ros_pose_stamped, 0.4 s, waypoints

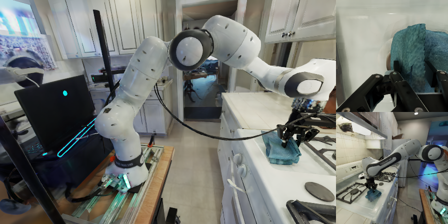R 678 166 35, -5 0 -100, -100 -4 5, 39. Camera 314 -424 431, -25 89 -39, 97 25 -7
pose: {position: {x: 0.6785, y: 0.1657, z: 0.0347}, orientation: {x: 0.721, y: -0.692, z: -0.016, w: 0.017}}
gripper: {position: 0.0389}

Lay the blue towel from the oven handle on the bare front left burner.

pose: {position: {x: 0.6800, y: 0.1661, z: 0.0364}, orientation: {x: 0.721, y: -0.692, z: -0.015, w: 0.016}}
gripper: {position: 0.0296}
